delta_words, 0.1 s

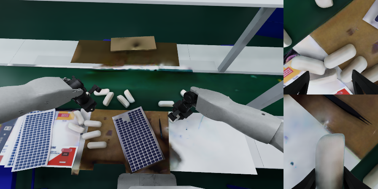R 224 798 313, -15 98 -13, -62 1 78, 37. L -291 724 339, 1 100 1, 77 0 -64, 60. Base. Head 0 60. Camera 874, 1 86 50, 100 -1 0

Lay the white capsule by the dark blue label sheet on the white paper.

R right 21 up 1 near 14 ccw 2 close 11 L open 1 B500500500
